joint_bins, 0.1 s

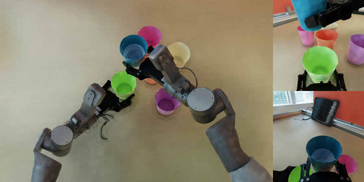R joints 14 27 -25 -102 20 27 16, 539 -61 156, 73 61 -31, 65 -76 4, 65. L joints -5 16 29 -87 -8 11 -23, 485 -16 32, 61 -73 -31, -77 -64 0, 65. Camera 106 -25 1071, 34 -3 -94, -9 -100 0

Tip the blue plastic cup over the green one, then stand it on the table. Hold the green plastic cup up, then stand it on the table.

132 134 121 128 115 119 130 192 128 128 128 128 128 128 128 192
